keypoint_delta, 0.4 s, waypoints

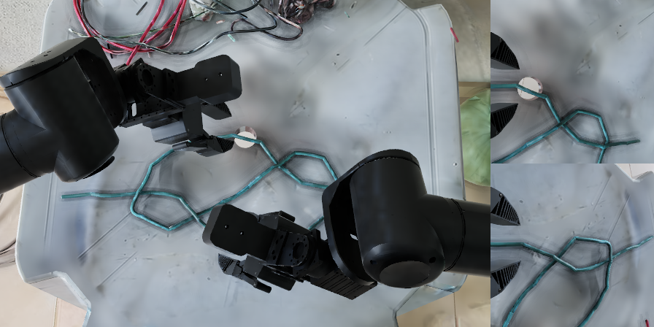R -12 825 82, -48 86 17, 33 0 94, 39. L -30 824 255, 50 87 5, 10 0 -99, 39. Camera 867, 1 97 24, 100 -1 0

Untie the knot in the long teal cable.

R501505500501500503499501494 L501505499499501503500501495
